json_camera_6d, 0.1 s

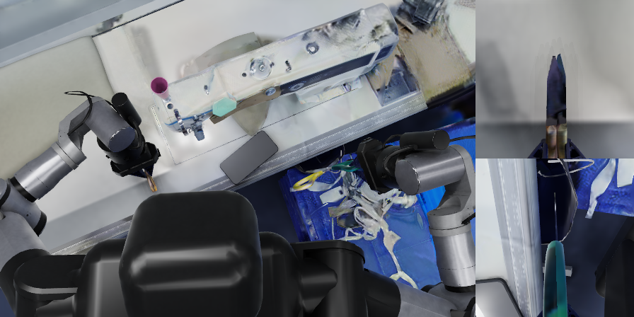R 279 20 1069, -21 -4 98, 39 91 11, 9. L -244 42 1202, 12 38 91, 92 -39 4, 12. Camera 1226, 0 -12 -99
{"right": {"position": [0.279, 0.020, 1.069], "rotation": [0.899, -0.403, 0.174, 0.388, 0.915, 0.114], "gripper": 0.009}, "left": {"position": [-0.244, 0.042, 1.202], "rotation": [-0.376, -0.835, 0.402, 0.918, -0.394, 0.041], "gripper": 0.012}}

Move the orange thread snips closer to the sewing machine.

{"right": {"position": [0.279, 0.020, 1.069], "rotation": [0.899, -0.403, 0.174, 0.388, 0.915, 0.115], "gripper": 0.000}, "left": {"position": [-0.243, 0.044, 1.208], "rotation": [-0.373, -0.836, 0.404, 0.920, -0.391, 0.041], "gripper": 0.000}}
